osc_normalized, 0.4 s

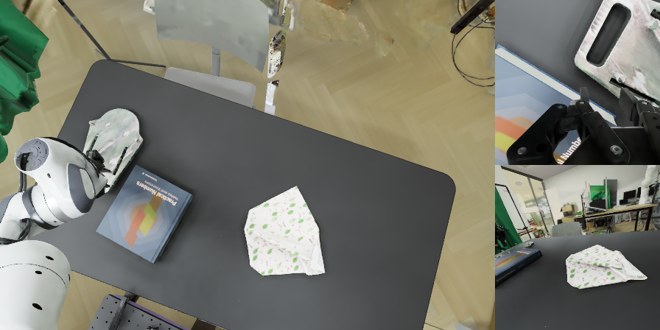R 472 440 90, -1 -1 -100, 86 51 -1, 42. Camera 519 -4 1066, 17 7 -98, 41 -91 0

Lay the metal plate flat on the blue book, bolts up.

[-0.118, 0.190, -0.075, -0.001, 0.001, -0.331, 0.21]
